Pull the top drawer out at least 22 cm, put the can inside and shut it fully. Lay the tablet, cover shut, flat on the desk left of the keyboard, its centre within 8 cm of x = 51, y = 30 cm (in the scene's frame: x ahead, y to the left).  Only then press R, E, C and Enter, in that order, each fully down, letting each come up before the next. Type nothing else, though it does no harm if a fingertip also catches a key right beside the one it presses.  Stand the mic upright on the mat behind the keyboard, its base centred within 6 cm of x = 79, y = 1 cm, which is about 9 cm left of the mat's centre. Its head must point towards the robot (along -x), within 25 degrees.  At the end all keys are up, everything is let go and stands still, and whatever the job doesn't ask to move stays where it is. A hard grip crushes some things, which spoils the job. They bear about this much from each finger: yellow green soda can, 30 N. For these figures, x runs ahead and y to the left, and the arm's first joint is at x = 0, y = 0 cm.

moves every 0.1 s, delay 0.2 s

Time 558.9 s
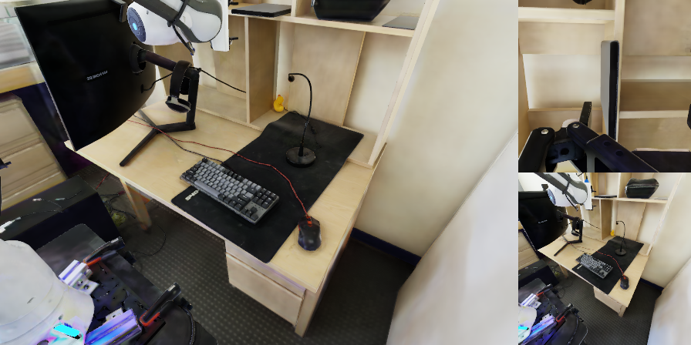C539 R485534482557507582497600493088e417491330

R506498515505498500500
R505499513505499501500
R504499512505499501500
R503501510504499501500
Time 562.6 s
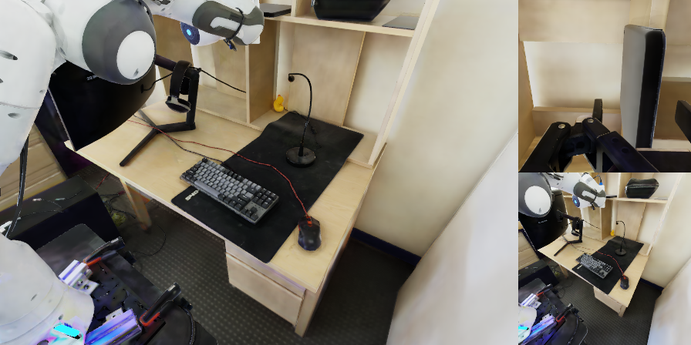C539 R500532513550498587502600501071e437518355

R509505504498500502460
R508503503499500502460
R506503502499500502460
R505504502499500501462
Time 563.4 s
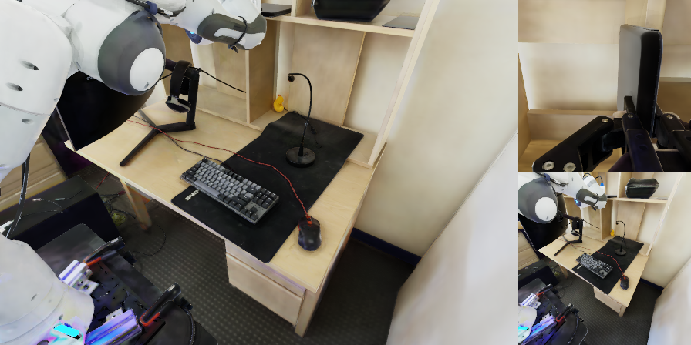C539 R501534515550500587500600500015e439522357

R503501498500500500484
R502501498
R502501498
R502501498
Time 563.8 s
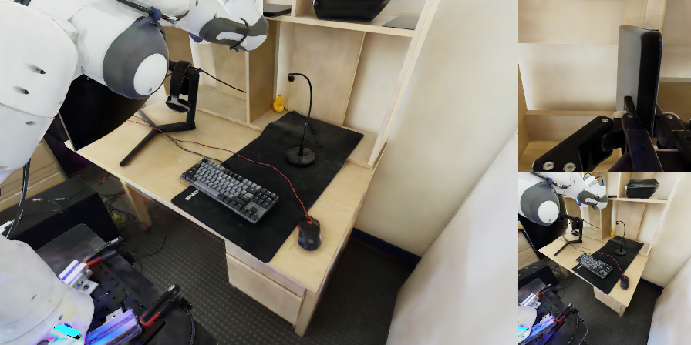C539 R502534515549501587499600500015e440523357

R502501498
R502501498
R502501498
R502501498
R502501498
R501501499
R501501499
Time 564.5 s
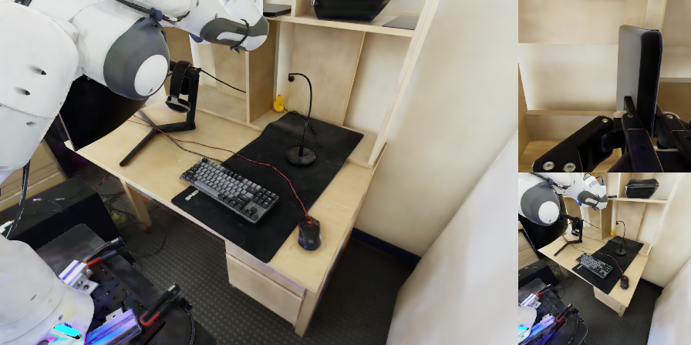C539 R502534515549500587500600500015e440523357

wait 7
R499492496
R496483493
R488478483
R478473475
R467474467
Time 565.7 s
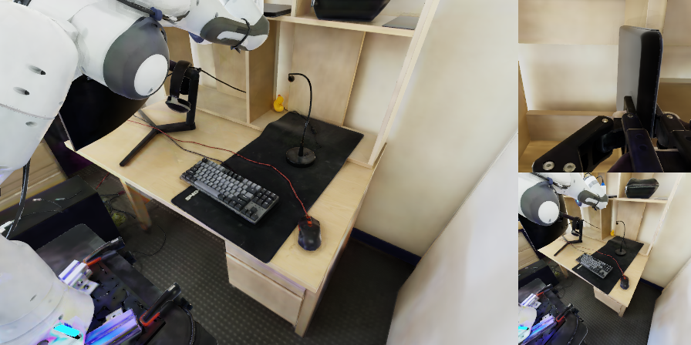C539 R502534515549500587500600500015e440523357

R456474463
R454476467
R450478466
R448479465501499497490
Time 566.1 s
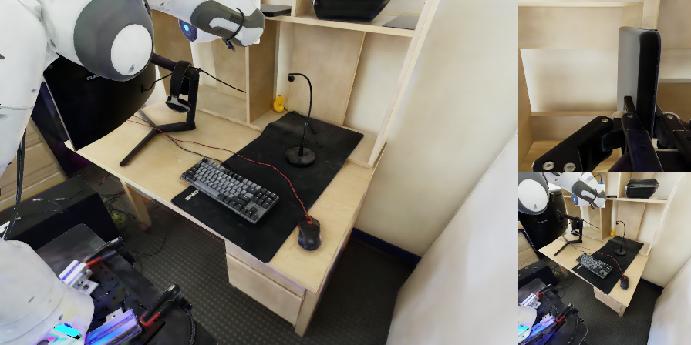C539 R500533507551502586498600499016e437513349

R449479466501499497490e466456461
R447479464501499497490e462458461
R446479463501499497490
R446479462501499497490
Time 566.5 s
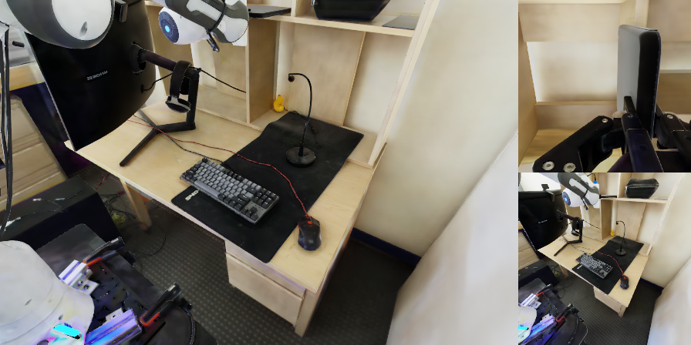C539 R490532497551503586497600499016e431501340

R455479471502499497490
R455479471502499497490
R454481470502499497490
R450482468502499497490
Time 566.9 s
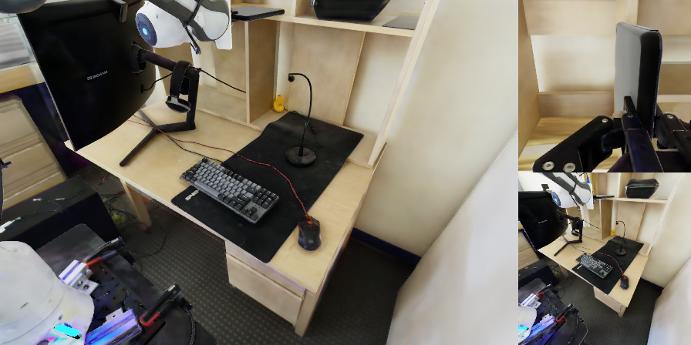C539 R482533489551504586497600498016e424494332

R456480474502499497490
R456487474501499497490
R457494473500499498490
R456500471499500499490
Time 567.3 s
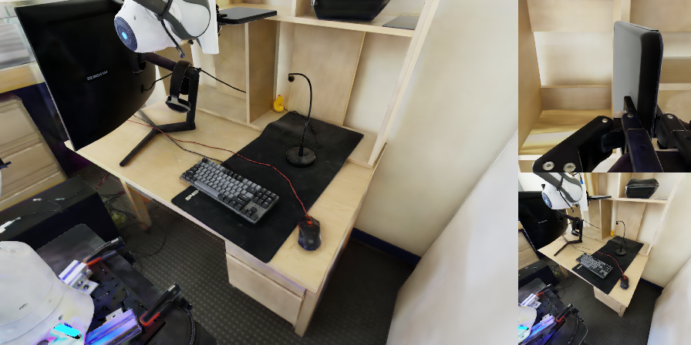C539 R474534480551504586497600497016e413488326

R463488479
R464483481502501498490
R464482481502501499490
R462487480501502499490
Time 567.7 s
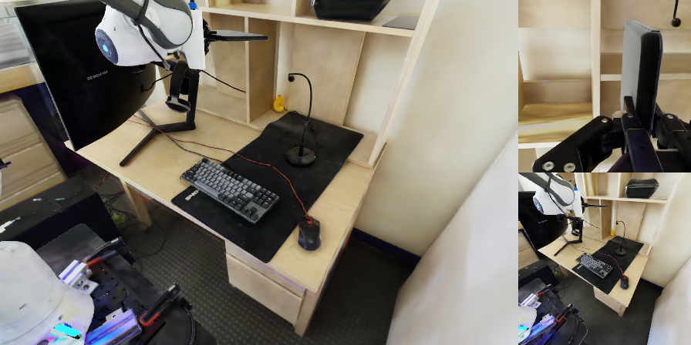C539 R465544469551511585494599491016e403485321

R466483486
R464485486502501499490
R463487485502500499490
R460491483501500500490
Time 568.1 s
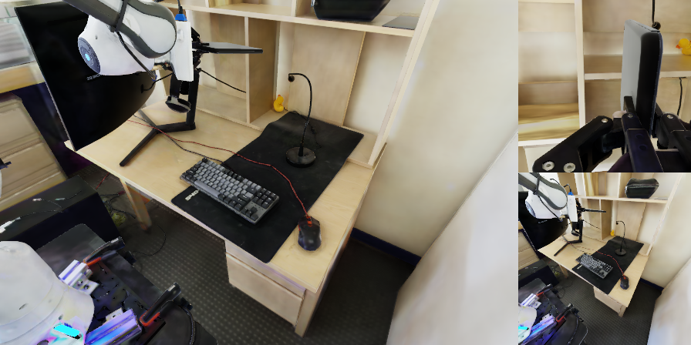C539 R460551461553515583491599487016e395484317

R463485489
R462485489501500499490
R461486489501500499490
R458491486500500500490e465503477
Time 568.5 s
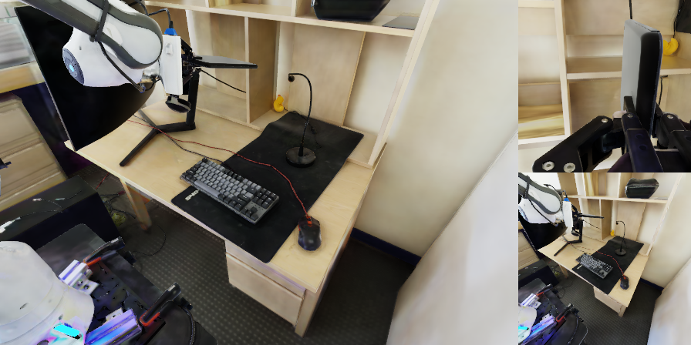C539 R456558454554520582488598484016e389484315

R462486492e470503479
R462487491501499499490
R463488490501499499490
R462491487500500499490
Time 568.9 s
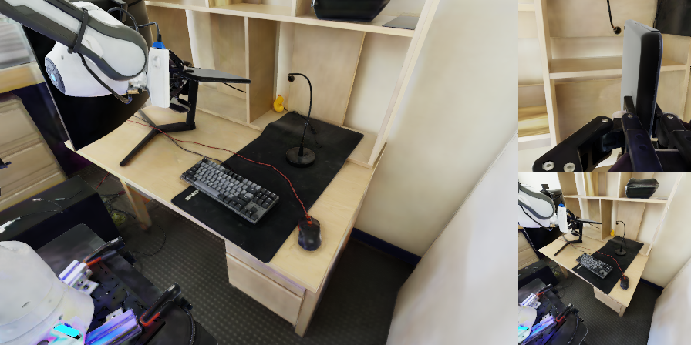C539 R449566446555526579484597480016e382484311

R466485492
R464487492501499498490
R461489492500498498490
R457494490500498499490
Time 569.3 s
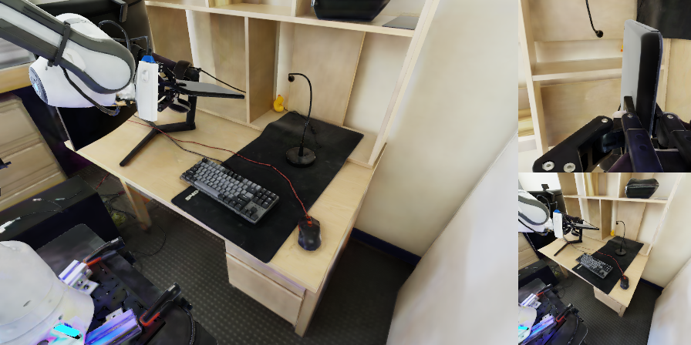C539 R444574438557531577480595477016e378485308

R462488497501497498490
R461489498501497498490
R459491499501496498490
R455496498500496499490e478507479
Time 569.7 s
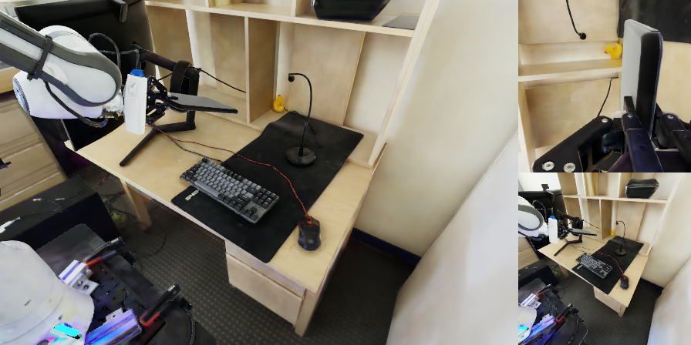C539 R438581431557536574477593473016e373486304

R451500500499494499490e483506481
R449503503499493499490
R451502507499492499490
R450502514499491498490
